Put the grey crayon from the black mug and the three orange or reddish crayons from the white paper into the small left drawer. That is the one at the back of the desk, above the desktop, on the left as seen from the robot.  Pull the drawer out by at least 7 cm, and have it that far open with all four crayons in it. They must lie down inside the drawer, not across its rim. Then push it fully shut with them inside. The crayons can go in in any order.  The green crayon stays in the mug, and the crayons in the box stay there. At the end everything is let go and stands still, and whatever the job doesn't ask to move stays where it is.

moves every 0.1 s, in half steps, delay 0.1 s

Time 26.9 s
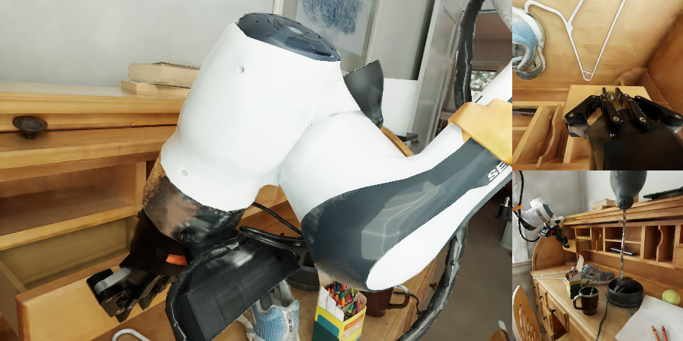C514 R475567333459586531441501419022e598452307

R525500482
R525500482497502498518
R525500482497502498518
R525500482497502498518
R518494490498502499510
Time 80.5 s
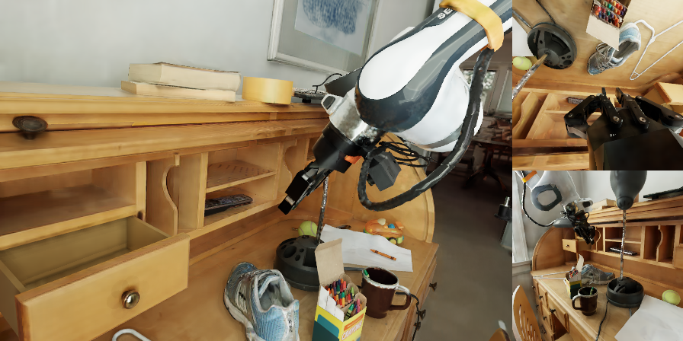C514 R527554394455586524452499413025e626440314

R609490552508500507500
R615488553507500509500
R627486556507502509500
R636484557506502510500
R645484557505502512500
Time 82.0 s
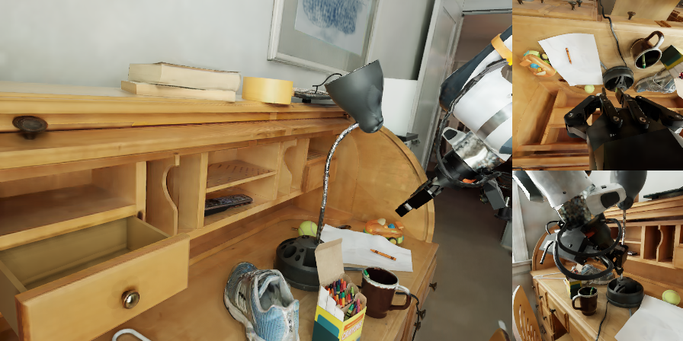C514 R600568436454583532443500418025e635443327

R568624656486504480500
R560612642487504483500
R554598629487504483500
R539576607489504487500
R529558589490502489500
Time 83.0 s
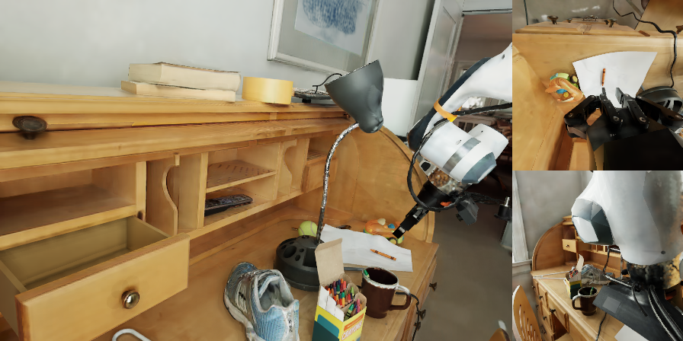C514 R614591462465590527440501420025e625462355

R501500519
R502502517
R501504510
R501504505
hold
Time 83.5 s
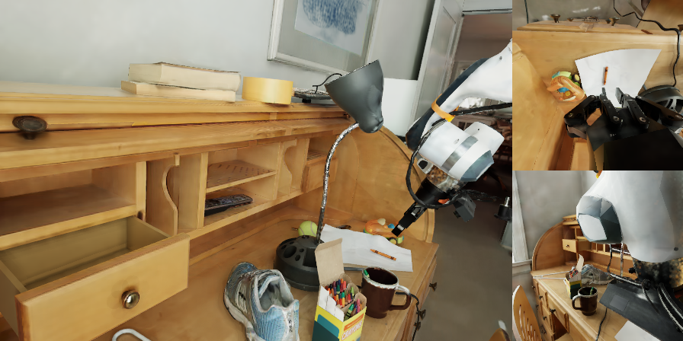C514 R614591465466591525440500420025e624463356

hold
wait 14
R492520502
R484542507
R480562511
R478576517
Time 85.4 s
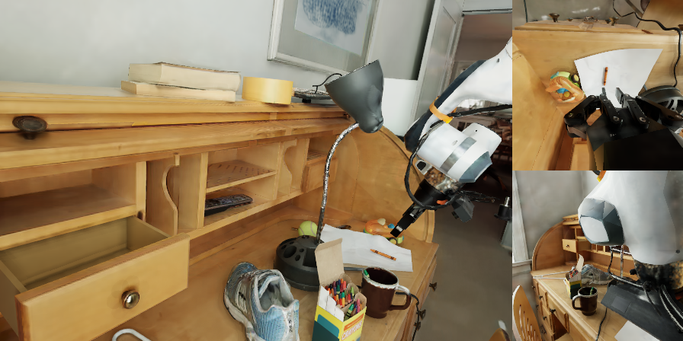C514 R612593464466591524441499419025e624465357

R485566526
R491562532
R494556534504504500500
R494550534506504501500
R495548532506502501500
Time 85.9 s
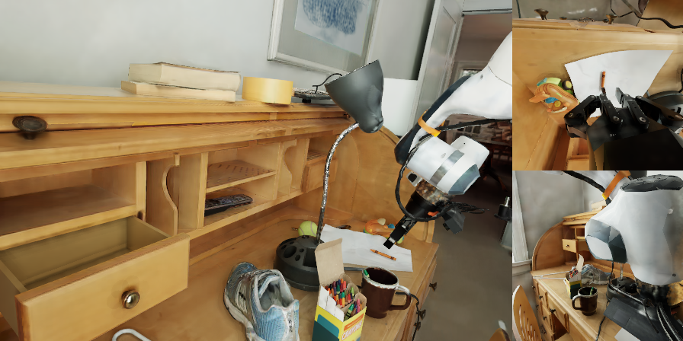C514 R610602464467592522441498419025e621470360

R499544530506502501500
R500540528506502501500
R501534526508502502500
R501534526509502501500
R502534524509502501500
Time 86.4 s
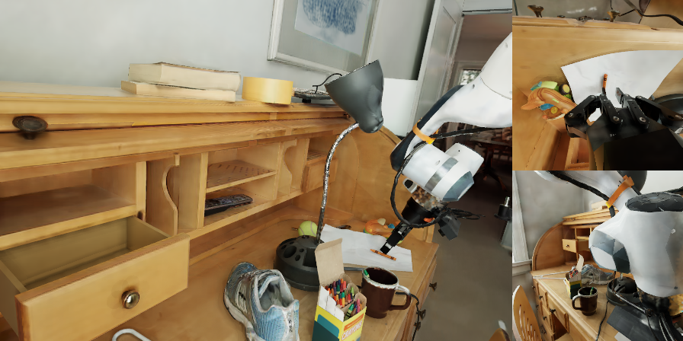C514 R609606465466592522441498419025e621473362

R503534523506502501500
R503530523506502501500
R503526523506502501500
R503520523506502501500
R502518520508502502500
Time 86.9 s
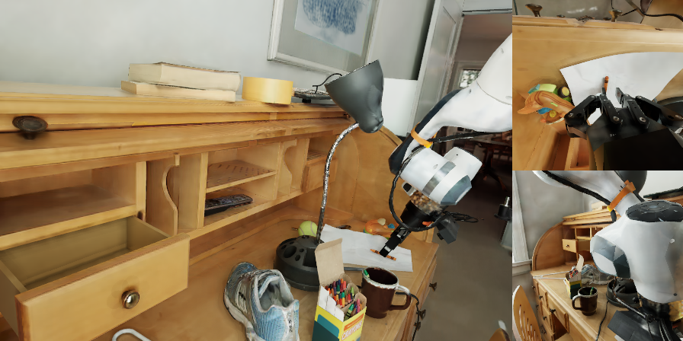C514 R609608465467592522441498419025e621475364

R502518520508502502500
R502518520506502501500
R504516516
R502512513
R500506507
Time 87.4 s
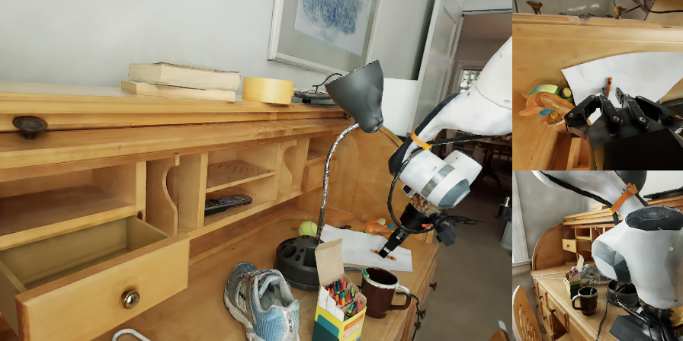C514 R609610467466591524440499420025e621476365

R498502503
hold
hold
hold
hold
R501500498500500500475
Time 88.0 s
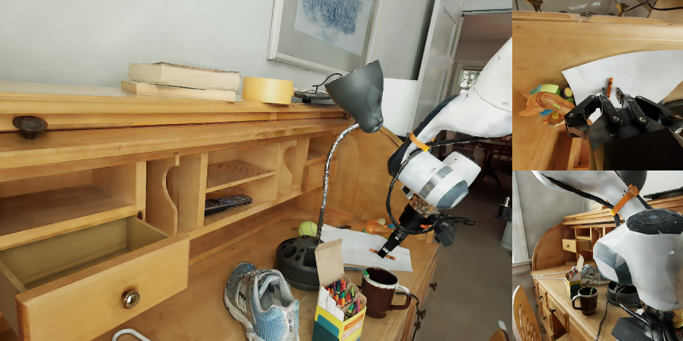C514 R609610468466591525440500420025e621477365

R501500498500500500475
R501502498500500500478
R500502496500500500488
R499502497500500500494
R499500497500500500494
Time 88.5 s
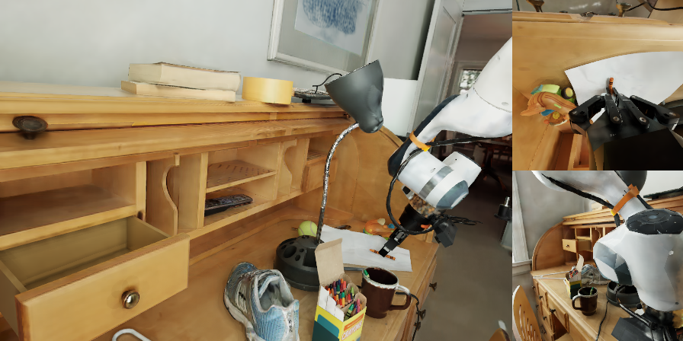C514 R609610468466591525440500420006e622476364

R499500497500500500494
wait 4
R500484496
R503466495
R514420480
R524374468
R509344433501498505494
R484334398501496510494
R453342363501494514494
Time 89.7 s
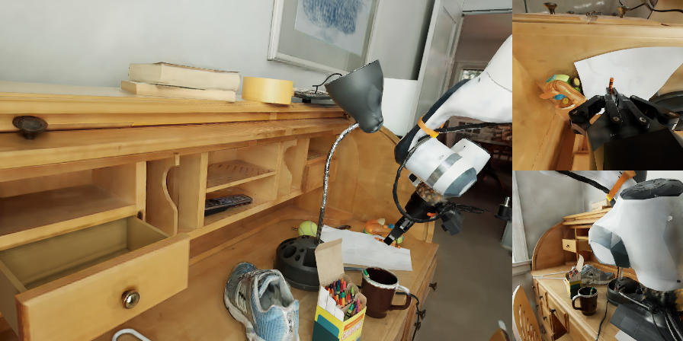C514 R611595467465589529439503420006e624467357

R436352340503490515494
R428362330504490516494
R426366329508490518494
R427368332510492518494
R430368336510492518494
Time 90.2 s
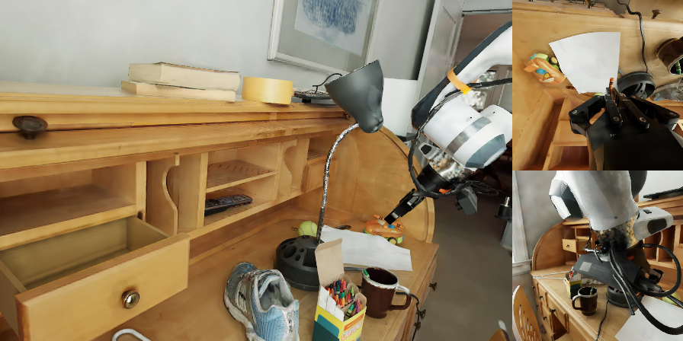C514 R596573444455584531444500417006e630448336

R422378341509492517494
R415390348507492516494
R399414360504494509494
R386434370500496504494
R368460385496496500494
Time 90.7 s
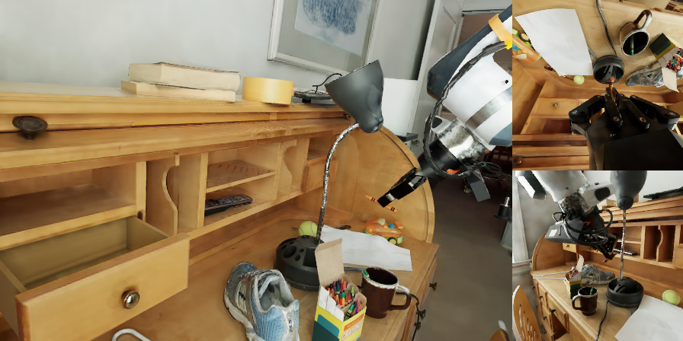C514 R577555421448579533449501414006e637439315

R358480398494496494494
R357492411492496490494
R358498421493496489494
R368502432492498490494
R374504442493500491494
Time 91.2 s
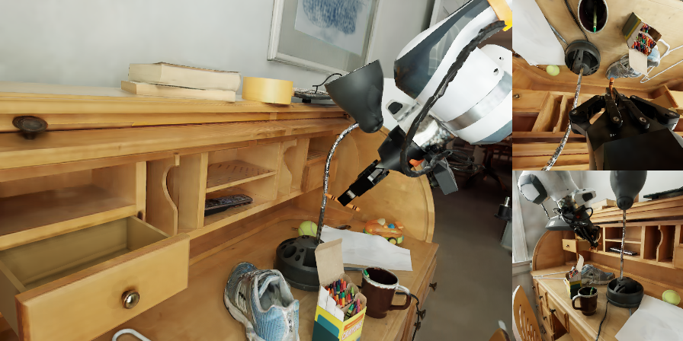C514 R549552403450582527453501412006e634438310

R381502451493502491494
R386500454495502492494
R391496452494504494494
R397494451496504495494
R400492448496506495494
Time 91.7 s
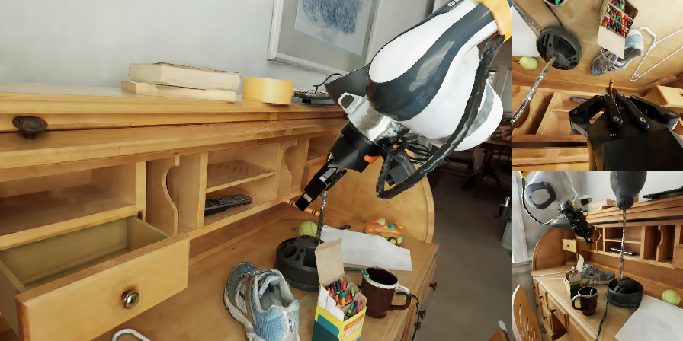C514 R528552391454585525454501411006e628439311

R402492445496506495494
R401490439496508495494
R401490435496508495494
R401488428494510494494
R403486424495512492494
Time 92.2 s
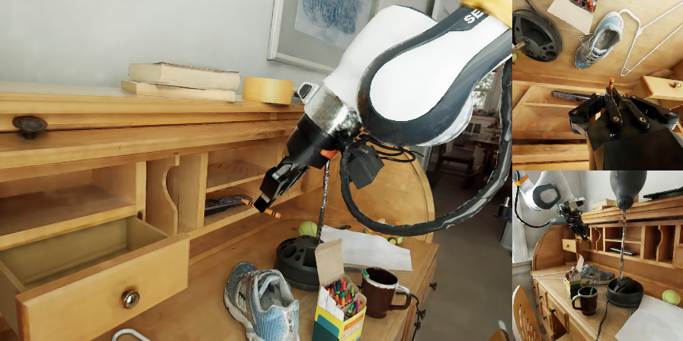C514 R508549378455586524452500412006e623441312

R400482418495514492494
R396478413498516492494
R388476406498518492494
R383474403498520492494
R381478414500518493494
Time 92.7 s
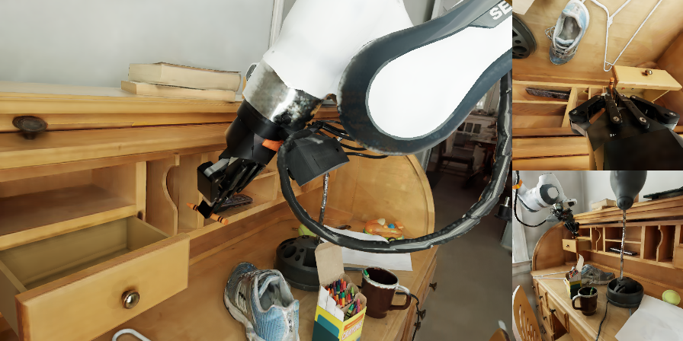C514 R488545356458588523447498415006e616443311

R381484426502518492494
R386498456504516493494
R390512482504514493494
R403520508506512494494
R414526524508510495494
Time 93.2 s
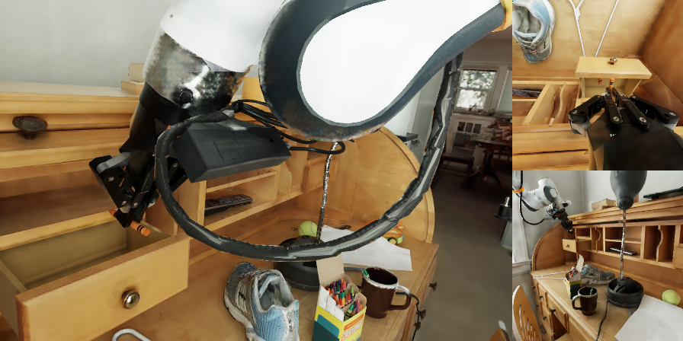C514 R467544341461589523443496418006e604449311

R432522529508508495494
R446516529508508495494
R467506525508508495494
R482496522509508496494
R493492519509506496494
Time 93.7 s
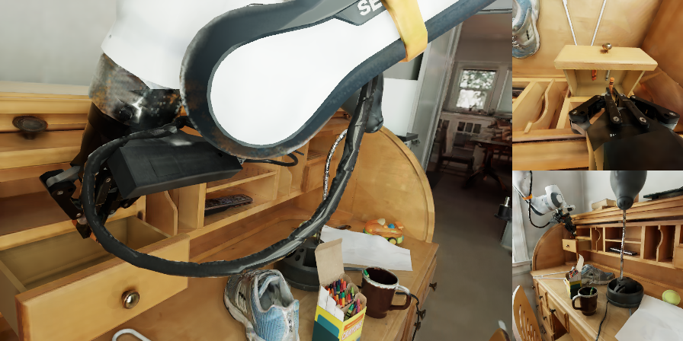C514 R458548343461589523443496418006e595456313

R501490519509506496494
R503492518508506495494
R504492516508506495494
R504494514506506497494
R502496508504504498494
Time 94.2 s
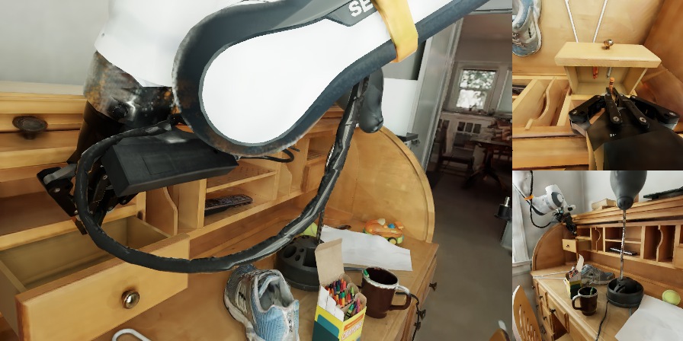C514 R458547344462589526441498419006e594456313

hold
hold
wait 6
R498506499
R498514499
R498532499
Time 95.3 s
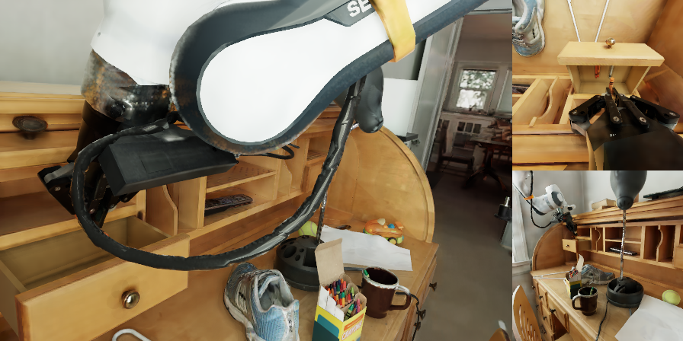C514 R458547345464589527440500420006e593457312

R498546499
R496560500
R496564500
R496550500
R496544500
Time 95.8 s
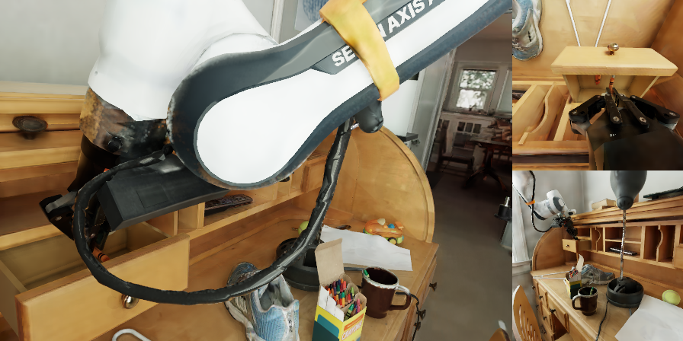C514 R458557345465590527440501420006e590460313

R496536500
R496532500
R496528500
R496518500
R496514500
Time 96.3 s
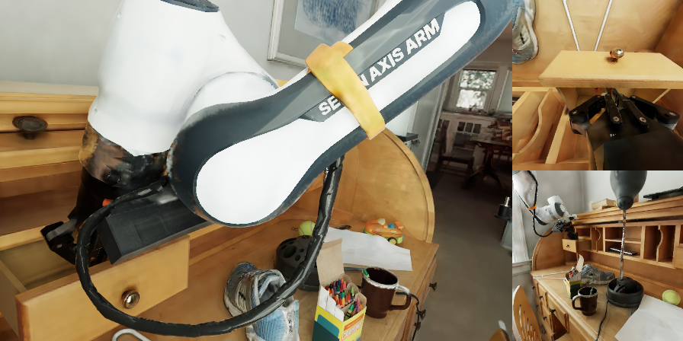C514 R457564345465590527440501420006e588462313

R496512500
R496514500
R496518500
R496514500
R496512500
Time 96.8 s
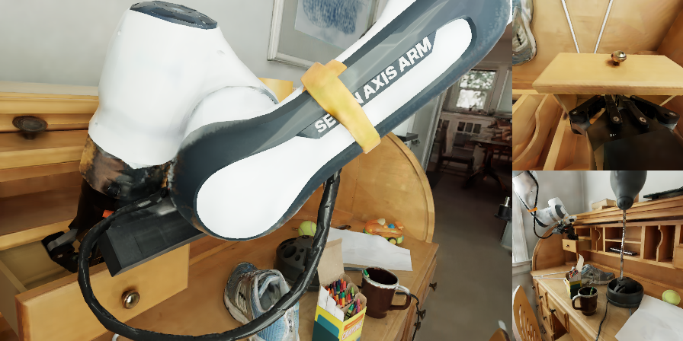C514 R457566346465590527440501420006e587464314

R496508500
R497504498501500505514
R497502498501500505512
R497500498500500504511
hold
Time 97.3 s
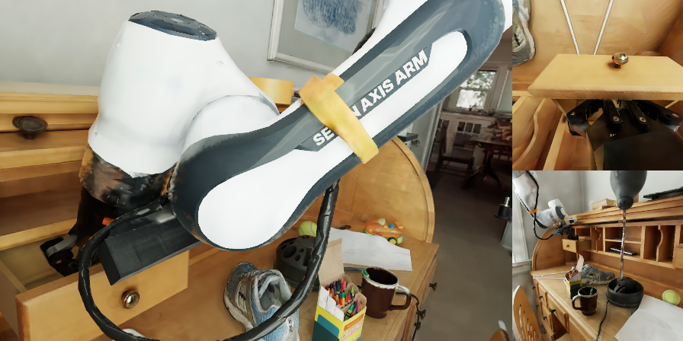C514 R457568346465589528440501420018e586464313

hold
hold
hold
R504502498
R504502498
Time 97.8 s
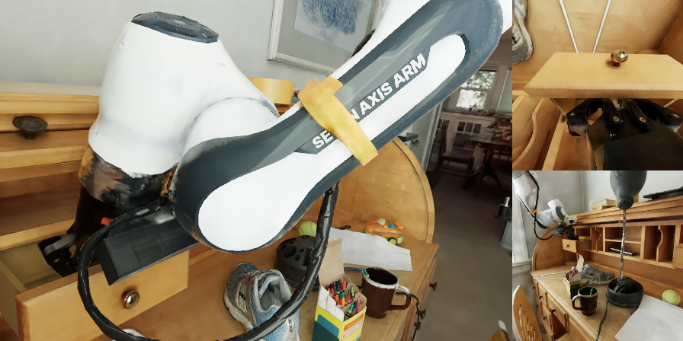C514 R456568346463589528440500420017e586464313

R505502499
R505500499
R505500499
R503498499
R503498499
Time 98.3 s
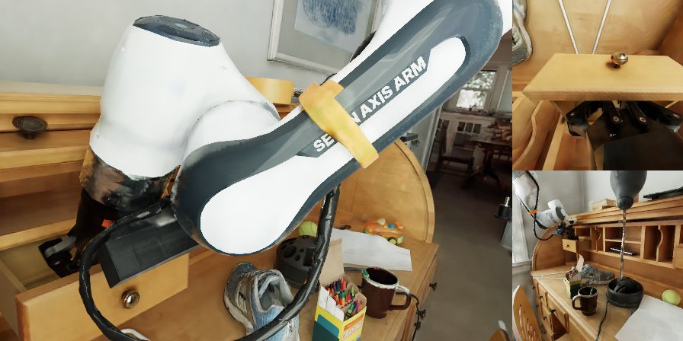C514 R456568346463589528440500420017e586464313

R503496499
R503496499
R503496499
R503496499
R503496499
R503496499
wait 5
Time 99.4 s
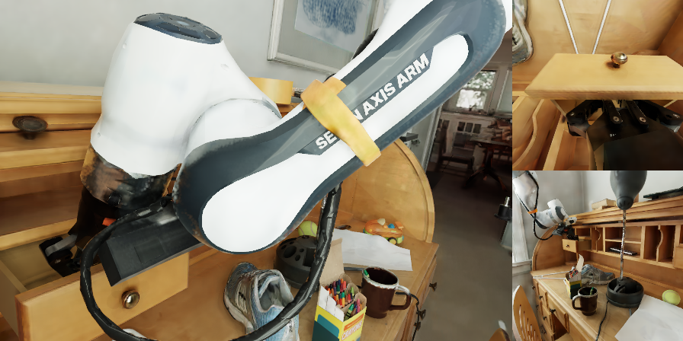C514 R457568346463589528440500420017e586464313

R500482500
R500464500
R500430500
R503404499
R508390495500498496532
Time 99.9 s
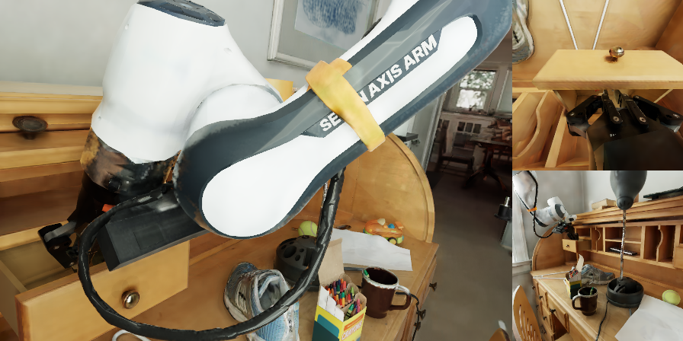C514 R456562346462588528439499421017e588462313

R509388493499496495532
R523408485496496491529
R535428476495496488520
R539452474494496487511
R540470475493496489500
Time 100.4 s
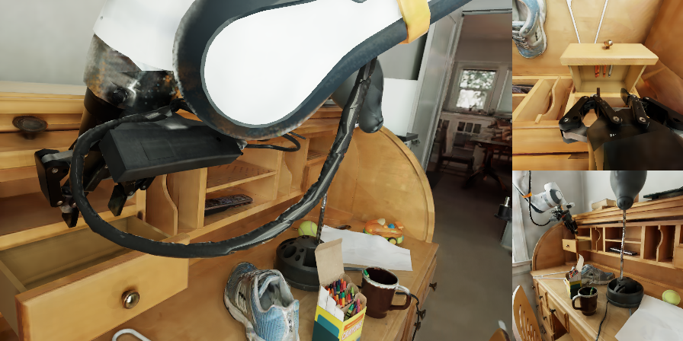C514 R460542343465590527439500421050e596454311

R531486483496496491500
R520496493497496494500
R511502497499496495500
R505504499499496495500
R505504499498496496500
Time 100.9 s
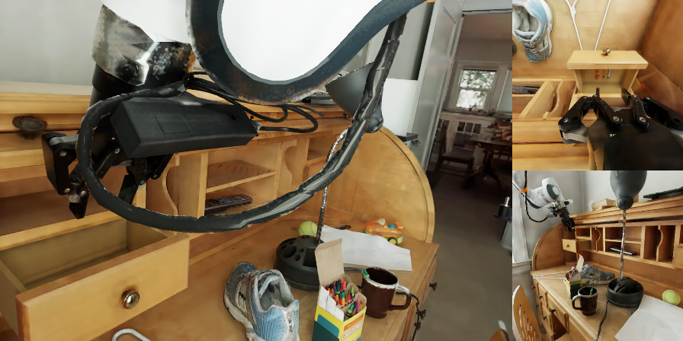C514 R464540341467591526439500421050e599452310

R503502499
hold
hold
hold
hold
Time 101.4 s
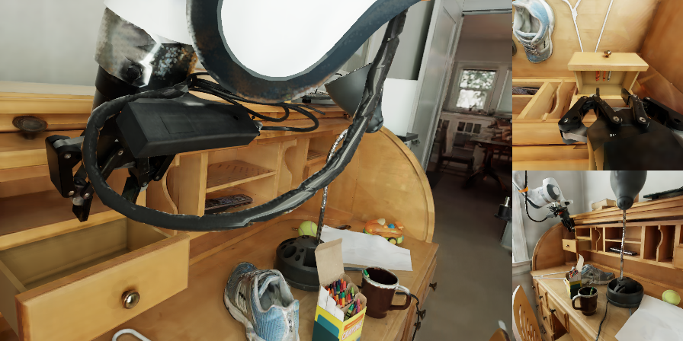C514 R464541341468592524440500420050e599452310

hold
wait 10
R522510483504500505500
R544518465508500510500
R566524451511500513500
R565518457511500513500
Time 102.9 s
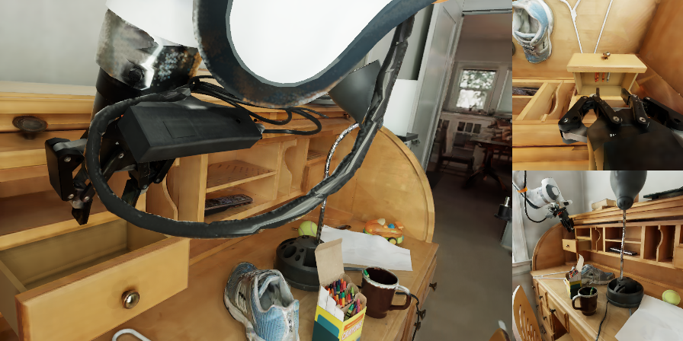C514 R465541339466591525440500420050e601451310

R572526456511500513500
R575534458511502516500
R570536464510502515500
R561554467508500514500
R549568471506500513500
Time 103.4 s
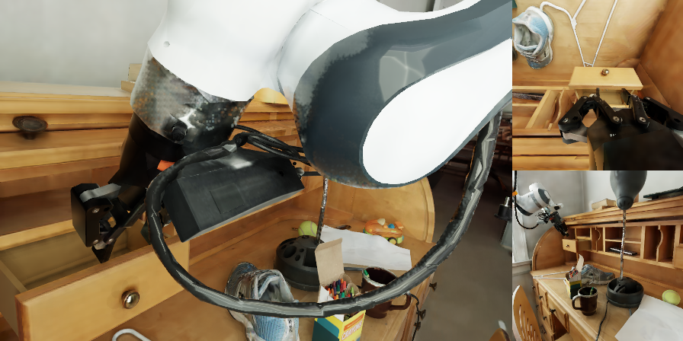C514 R475549332460586531440501420050e606447306

R539562477505500512500
R527572481503498511500
R515582483503498511500
R506574485500498507500
R491566492499498506500
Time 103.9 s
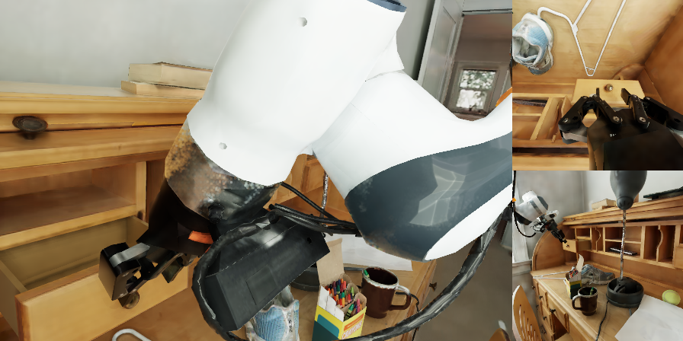C514 R480560331457583536439502421050e605448306

R477554500499496506500
R457534514499496506500
R443522522499496506500
R430514528499496506500
R425514533497494505500
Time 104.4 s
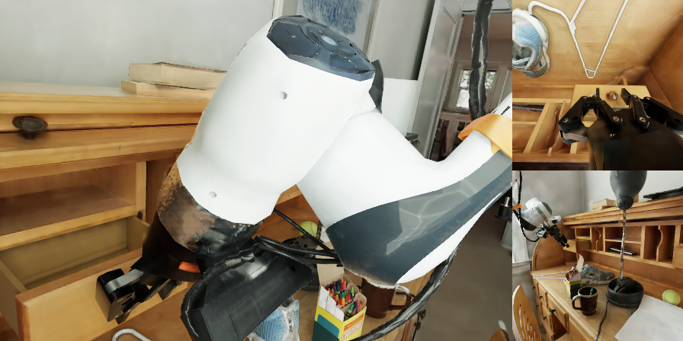C514 R475565335457582536438502421050e599452307

R423514536498494503500
R420516537498494503500
R419516538498496503500
R420516537
R439514525
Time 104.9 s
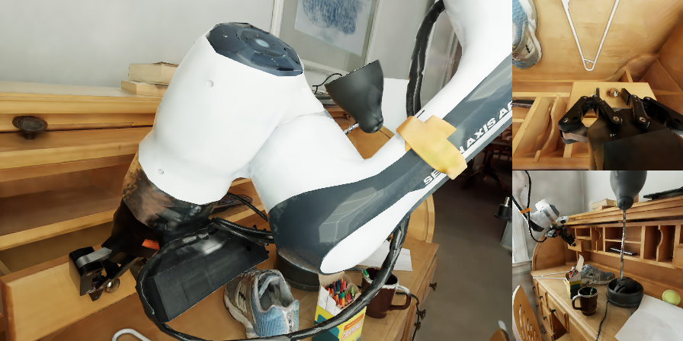C514 R464565343455582536439501421050e592457310

R444514520
R448514518
R454512515
R457512514
R461512512
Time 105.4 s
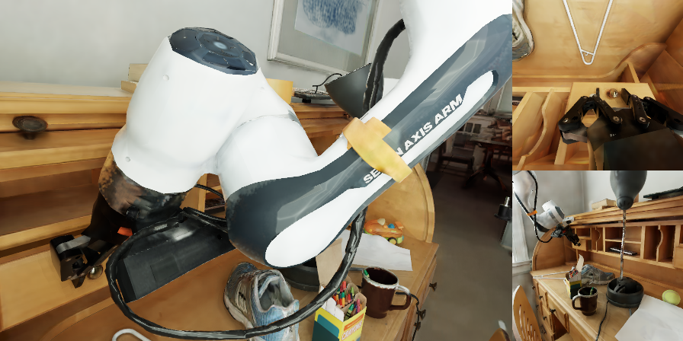C514 R458566348455582536439501421050e588462313

R464512509
R469512505
R470512503
R472512504
R471510506
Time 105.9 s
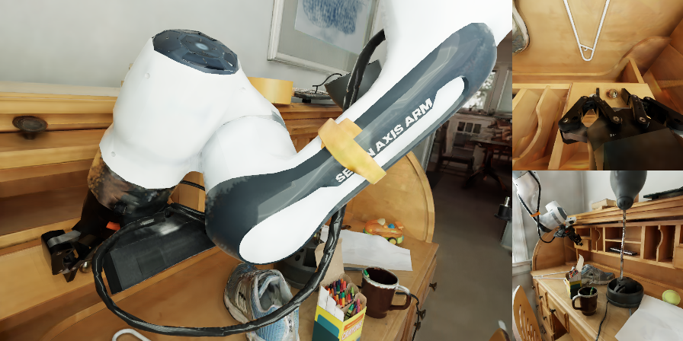C514 R454566350455582536439501421050e586465315

R472510504
R476510502
R476510505
R476510505
R476508505
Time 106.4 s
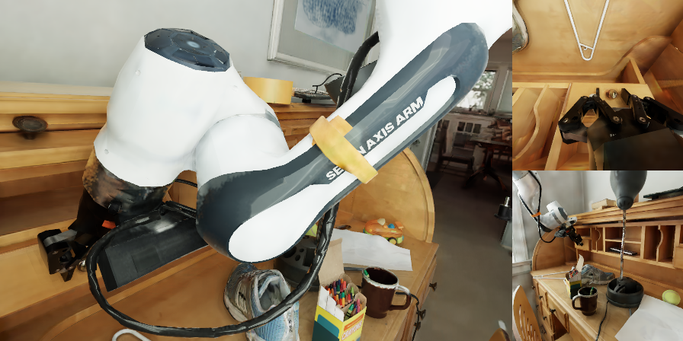C514 R453566351456583535439501421050e586465315

R476508505
R476508505
R476508505
R476508505
R489504496
R498498487
R519484472
R541472457498498503500
R563450440496498500500
R583432430493498496500
R589424432492498493500
R592426438492498490500
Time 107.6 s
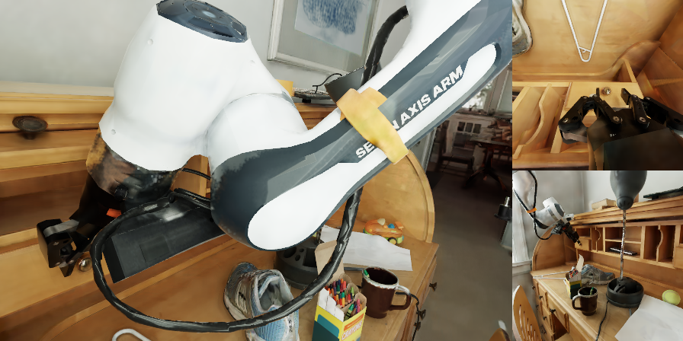C514 R458558344456584533439500420050e591459313

R584440452494498490500
R573456462494498490500
R556478475497498494500
R540494484
R529504489
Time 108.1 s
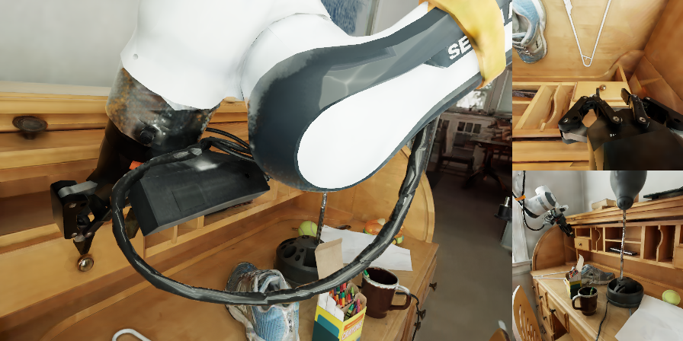C514 R466548338460586531439500420050e600451310

R524508491
R521508492
R519504491
R516502493
R510498494
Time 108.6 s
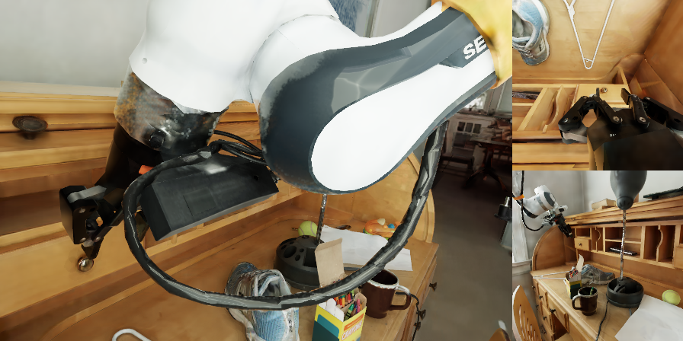C514 R469549337461587531440501420050e602450310

R505498496
hold
hold
R496502500
R495502501
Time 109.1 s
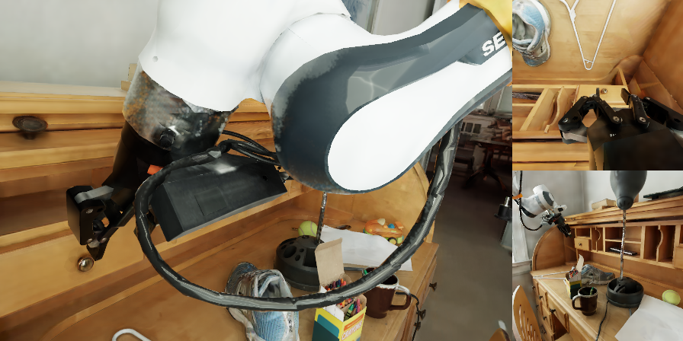C514 R470549337460587530440500420050e603449309

R495500501
R495500501
R496502500
R496502500
R496502500
R496502500
R496502500
R496502500
R496502500
R496502500
R496502500
R496502500
R496500500
R497500501
R496498502
R497498501
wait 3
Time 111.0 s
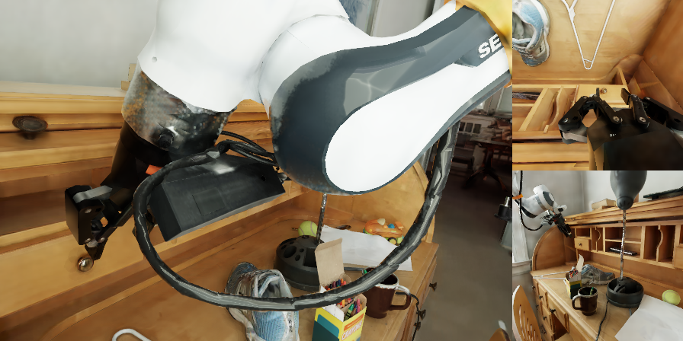C514 R469549337460587530440500420050e603449310

hold
hold
hold
hold
hold
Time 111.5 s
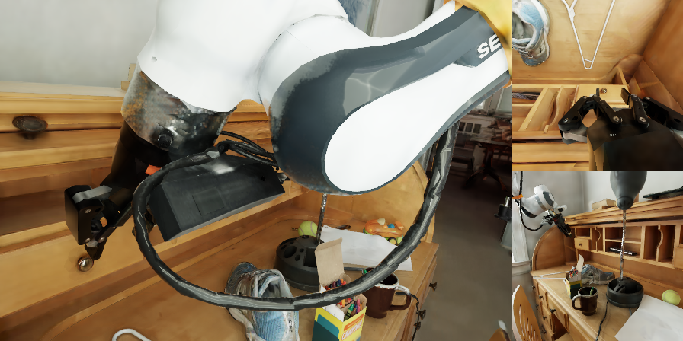C514 R469549337460587530440500420050e603449310

done
